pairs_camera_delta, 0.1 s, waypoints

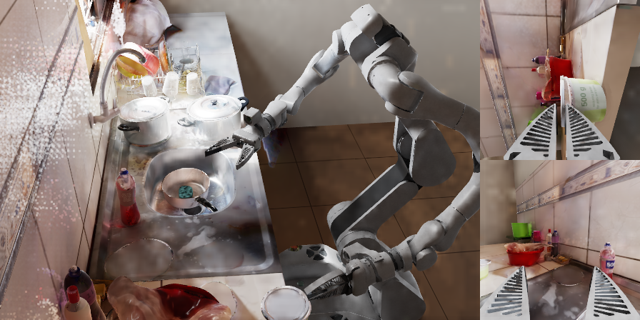R -58 -2 1843, -59 51 -63, -81 -33 49, 117. L 188 356 1495, -93 30 -22, 11 80 59, 15. Camera 1241, 0 -83 -56

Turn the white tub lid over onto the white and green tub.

R: position x=+0 y=+0 z=+0 rotation rx=+0.0 ry=-0.3 rz=+0.4 grip=+1 | L: position x=+30 y=-13 z=+3 rotation rx=+0.2 ry=-0.5 rz=-0.5 grip=+3
